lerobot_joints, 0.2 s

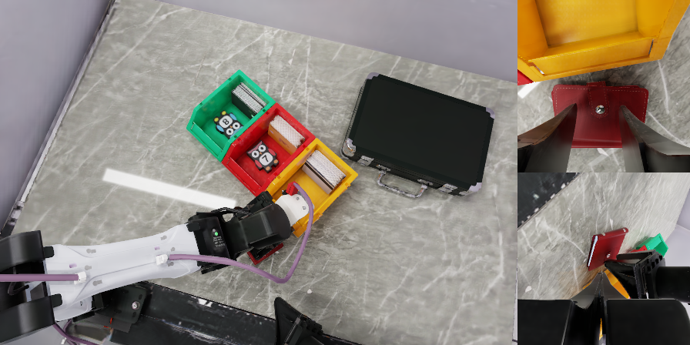R joints 84 46 15 -11 6 -83, 81 -60 93, 21 73 -65, 17 63 76, 0. L joints -57 98 53 -13 -9 -13, 226 6 41, 43 -36 -83, -64 -77 0, 46. Camera 143 -4 766, 26 7 -96, 27 -96 0
{"right_j1.pos": 83.8, "right_j2.pos": 45.9, "right_j3.pos": 15.3, "right_j4.pos": -11.4, "right_j5.pos": 6.1, "right_j6.pos": -83.0, "right_grip.pos": 0, "left_j1.pos": -57.0, "left_j2.pos": 98.5, "left_j3.pos": 53.1, "left_j4.pos": -12.6, "left_j5.pos": -8.7, "left_j6.pos": -13.1, "left_grip.pos": 55}

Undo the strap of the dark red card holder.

{"right_j1.pos": 83.8, "right_j2.pos": 45.9, "right_j3.pos": 15.3, "right_j4.pos": -11.4, "right_j5.pos": 6.1, "right_j6.pos": -83.0, "right_grip.pos": 0, "left_j1.pos": -57.1, "left_j2.pos": 99.5, "left_j3.pos": 51.9, "left_j4.pos": -10.3, "left_j5.pos": -9.1, "left_j6.pos": -13.5, "left_grip.pos": 54}
